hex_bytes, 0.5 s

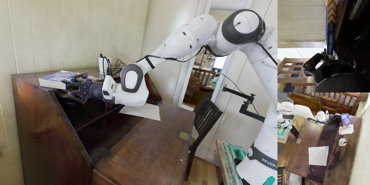R -277 204 541, -100 0 2, 0 100 0, 32. Camera 461, 5 32 95, 99 -17 0

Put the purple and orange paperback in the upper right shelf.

7DD6367F3800800800FF9
